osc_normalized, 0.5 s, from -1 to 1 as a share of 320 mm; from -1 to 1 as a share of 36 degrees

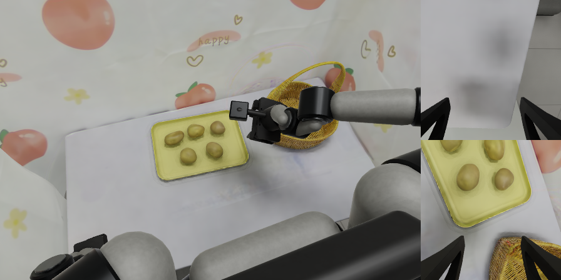R 345 -158 184, 42 24 -88, 85 -45 28, 58. L 152 314 68, 0 0 -100, -100 0 0, 70. Camera 23 76 822, 44 -16 -88, -33 -94 0

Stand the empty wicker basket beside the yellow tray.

[0.009, -0.356, 0.288, -0.499, -0.426, 0.291, -0.11, 0.000, 0.000, 0.000, 0.000, 0.000, 0.000, -0.55]
